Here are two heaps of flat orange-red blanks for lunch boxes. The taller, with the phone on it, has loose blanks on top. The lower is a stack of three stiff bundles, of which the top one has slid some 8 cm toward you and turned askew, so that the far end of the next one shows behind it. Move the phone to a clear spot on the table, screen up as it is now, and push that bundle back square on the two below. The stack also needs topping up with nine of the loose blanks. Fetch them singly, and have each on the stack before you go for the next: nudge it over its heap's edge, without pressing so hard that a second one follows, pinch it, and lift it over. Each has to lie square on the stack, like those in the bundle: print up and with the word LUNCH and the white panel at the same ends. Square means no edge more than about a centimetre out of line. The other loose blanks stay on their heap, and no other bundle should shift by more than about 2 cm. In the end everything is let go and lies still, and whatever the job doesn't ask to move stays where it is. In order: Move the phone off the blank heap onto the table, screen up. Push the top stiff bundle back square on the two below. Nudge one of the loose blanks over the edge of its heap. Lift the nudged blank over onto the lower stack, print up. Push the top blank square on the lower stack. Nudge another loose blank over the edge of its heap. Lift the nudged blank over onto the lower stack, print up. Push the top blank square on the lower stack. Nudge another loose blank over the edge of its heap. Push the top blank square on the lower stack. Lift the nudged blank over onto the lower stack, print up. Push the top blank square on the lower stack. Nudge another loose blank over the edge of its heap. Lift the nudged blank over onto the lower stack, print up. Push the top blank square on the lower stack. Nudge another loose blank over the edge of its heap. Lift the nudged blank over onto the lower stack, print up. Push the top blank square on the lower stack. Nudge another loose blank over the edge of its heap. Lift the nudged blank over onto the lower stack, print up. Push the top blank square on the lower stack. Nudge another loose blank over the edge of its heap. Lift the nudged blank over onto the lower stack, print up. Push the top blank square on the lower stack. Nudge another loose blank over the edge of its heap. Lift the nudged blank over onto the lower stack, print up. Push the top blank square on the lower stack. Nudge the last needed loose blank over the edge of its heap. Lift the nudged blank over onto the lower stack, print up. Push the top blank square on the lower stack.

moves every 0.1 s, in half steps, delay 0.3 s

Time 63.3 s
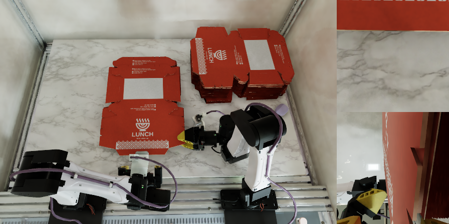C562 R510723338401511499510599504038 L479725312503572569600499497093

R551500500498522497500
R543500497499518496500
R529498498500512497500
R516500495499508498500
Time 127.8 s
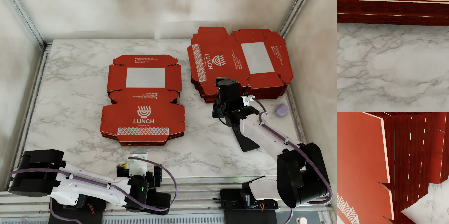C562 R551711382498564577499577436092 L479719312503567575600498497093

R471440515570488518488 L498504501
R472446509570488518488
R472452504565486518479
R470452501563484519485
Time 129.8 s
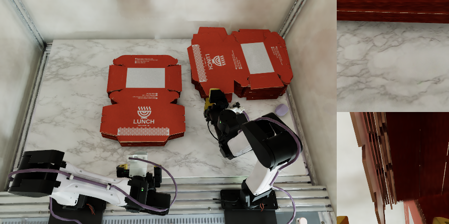C562 R543713385481514597491598484053 L478720312503567574600498497093

hold
R503504500
R501504502
R503504500
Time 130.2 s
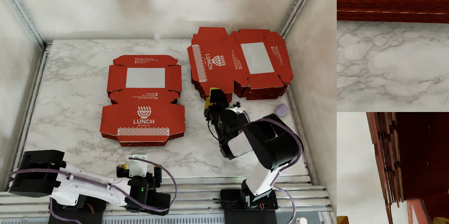C562 R543712385481512597490598486053 L478720312503567574600498497093

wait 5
R501490517510506484493
R500474533521512465493
R499474534519512472464
R495478527514508486467
R500480513515506496470
R502484509514504499486
R502478506516504500500
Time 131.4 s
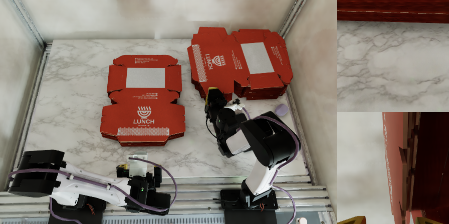C562 R543710387484509598501600491023 L478720312503567574600498497093

R502474506513504500500
R495454504513500500500
R488438504513496500500
R478444479507476499500
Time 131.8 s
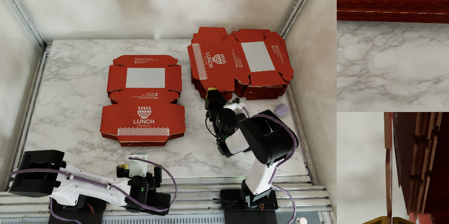C562 R542708388485504599501600496001 L478720312503567574600498497093

R468462456502456499500
R459486435496444495500
R457504427492440493500
R451504424495438494500
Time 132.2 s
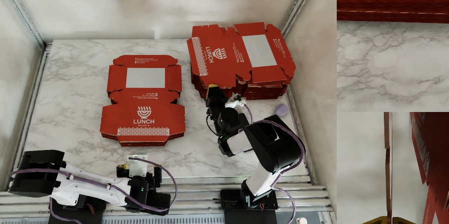C562 R541700386480498598500600502001 L478720312503567574600498497093

R447498422499438496500
R448498424502438496500
R451498424505438496500
R454504429503438498500
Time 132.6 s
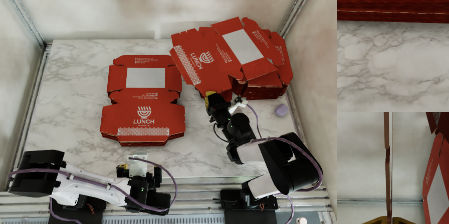C562 R536697375454499589500600501001 L478720312503567574600498497093

R456508431503438498500
R456498438506438498500
R456490448510440500500
R460492455510440500500
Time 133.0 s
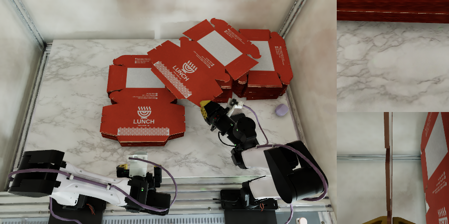C562 R530698365431500573500600500001 L478720312503567574600498497093

R462490464513440500500
R462490461514442502500
R464496454513442500500
R461506441509440498500
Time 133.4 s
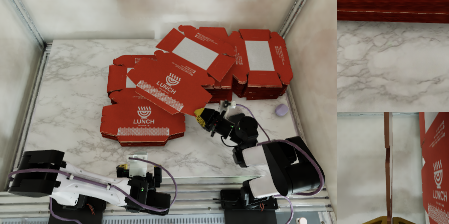C562 R524701356414501551501600499001 L478720312503567574600498497093

R458514437506438498500
R460514440505440496500
R461516441505442496500
R469522458509454495500
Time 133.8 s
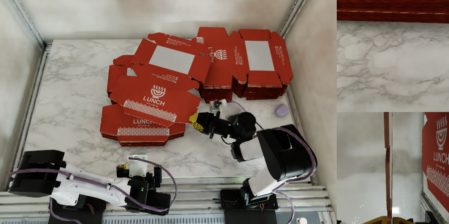C562 R518702349403501526501600499001 L478720312503567574600498497093

R475536471509466495500
R488570481499480493500
R494592487491490492500
R498570491492494493500
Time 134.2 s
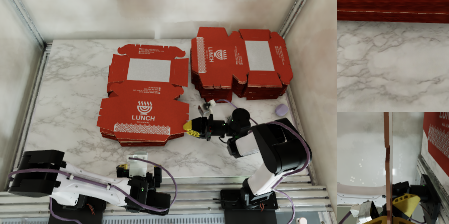C562 R513704341400502501502600504001 L478720312503567574600498497093

R497536492
R498508494507496502500
R498504494506496501500
R498506494
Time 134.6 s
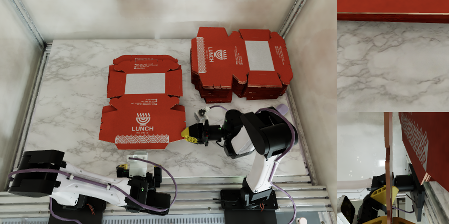C562 R512715340400506496506600498001 L478720312503567574600498497093

R498508494
R498508494
R498508494
R499506496
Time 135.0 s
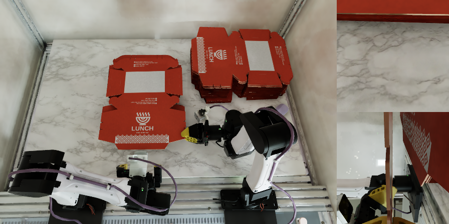C562 R512715340400505496505600502001 L478720312503567574600498497093

R500506497
hold
hold
hold
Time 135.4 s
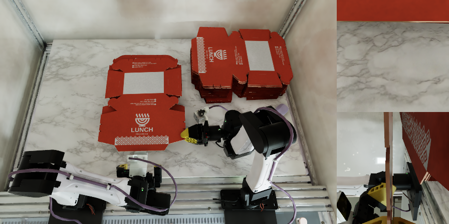C562 R512715339400505495505600503001 L478720312503567574600498497093

hold
hold
hold
hold
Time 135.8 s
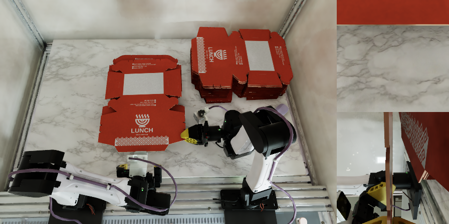C562 R512716339400506494505600502001 L478720312503567574600498497093

hold
R500508503
R499518506502502499500
R499526506504502499514
R499526508509502498509
R499528508503502495517
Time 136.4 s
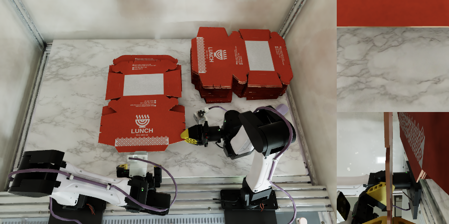C562 R512716339400506494506600501001 L478720312503567574600498497093

R499528511502504493510
R498516514504504492524
R498504517505506493518
R522500515504518492509
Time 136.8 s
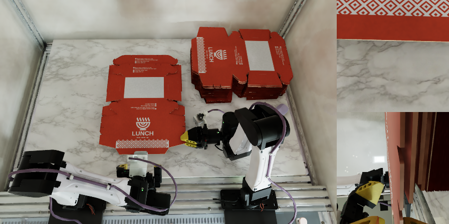C562 R512722338401508493508600499017 L478720312503567574600498497093

R547496514504528492500
R555492508504530492500
R555494508503528495500
R532494508505518496500
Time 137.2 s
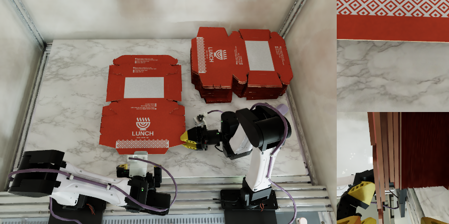C562 R514724338401511495511599499038 L478720312503567574600498497093

R516496508505512496500
R506496508503508498500
R506494511504506499500
R505494509503506498500
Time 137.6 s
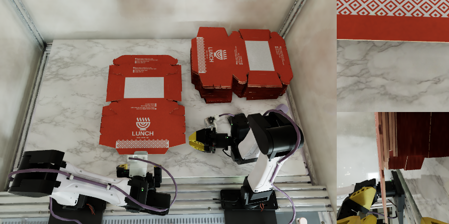C562 R520724337401513506513599498038 L478720312503567574600498497093

R505494509504506499500
R505494509503506498500
R505498506
R504498505
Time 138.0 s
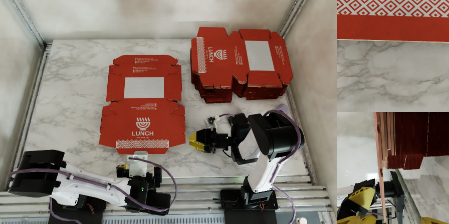C562 R521724338401514506513599498038 L478720312503567574600498497093

hold
hold
hold
hold
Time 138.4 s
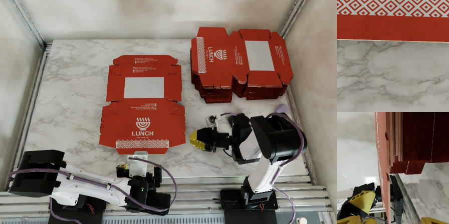C562 R521723339401514509514599500038 L478720312503567574600498497093

hold
hold
R516510520490524487507 L502516506482504499500
R535520541480548475507 L507534512465508497500
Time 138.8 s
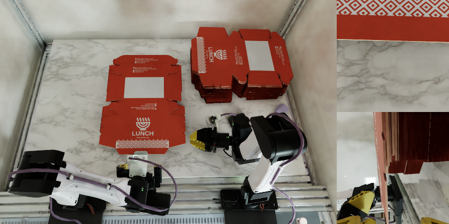C562 R521724339401515509515599499038 L478720312503567574600498497093

R546516552478560469511 L508540519455508495500
R552514556477564467508 L517534515454510490500
R547508557475562471511 L523528513459510489500
R546504558476562473508 L524524514464510490500
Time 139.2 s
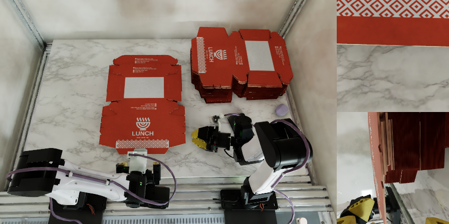C562 R524723342404521521520598496046 L477722315501572570600500499093

R547502557473562475511 L519516518474508490500
R547496560474564477508 L518508519483508491500
R547486562478564479510 L519504518490508490500
R548484564480564480507 L518500516493506491500
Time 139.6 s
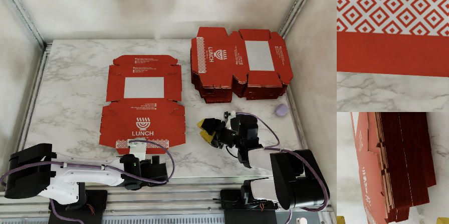C562 R530721349416533544530594486058 L476726320500582558600500500093

R548490567476566483509 L520500515494506489500
R546496571474566483506 L520500515494506489500
R541494572475566484507 L519500518494506489500
R540494573474566487500 L519500518495504491500
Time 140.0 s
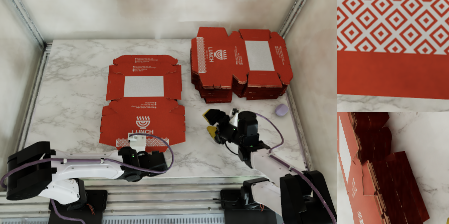C562 R538720358439548563534588466072 L475727324499584554600501500093

R539494569474566490507 L520500520495504491500
R539494566474568490505 L523500520498506491500
R536492566475566491507 L526498517498506491500
R535492564475566494505 L528494513497506492500
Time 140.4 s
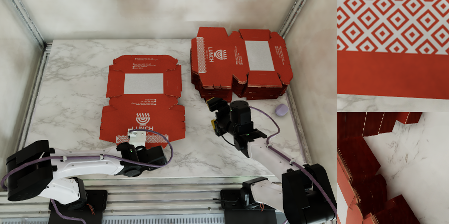C562 R543719368463561571529579447081 L474727328499584553600501500093

R531490565479560496506 L527492509498506491500
R525488567480554498500 L529490508497504490500
R519488566489538499500 L532490505497504487500
R515490564494524499500 L532490505497504487500
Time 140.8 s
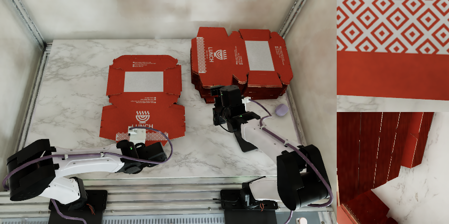C562 R548717378487571570515571431089 L474728330498584554600503499093

R514496550499516498500 L532490505497504487500
R516498543500512500500 L532490505497502487500
R512498531500510500500 L528490503499502488500
R506496523503508500500 L521494501498502491500
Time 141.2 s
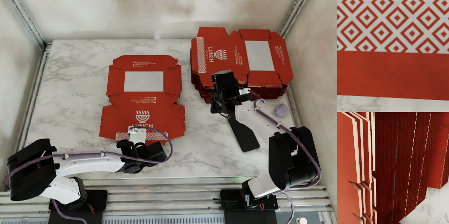C562 R550715388497574567505567426092 L474728330498585553600504498093

R502496519503506500500 L510498500
R501496517503506500500
R501496517503506500500
R501496517503506500500
